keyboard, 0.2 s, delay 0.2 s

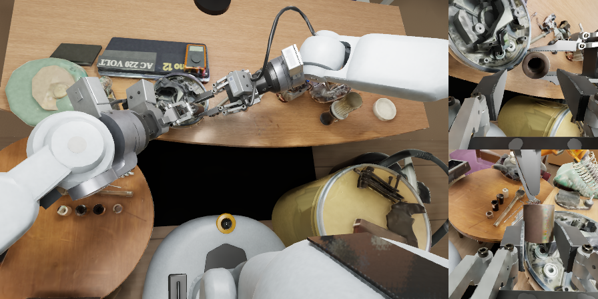R 55 580 251, -85 44 -29, -37 -10 92, 30. L 29 558 230, 52 69 50, 70 -68 22, 54. Camera 705, 19 95 26, 98 -20 0

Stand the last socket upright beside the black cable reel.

R> x12 L> d3 f4 w3
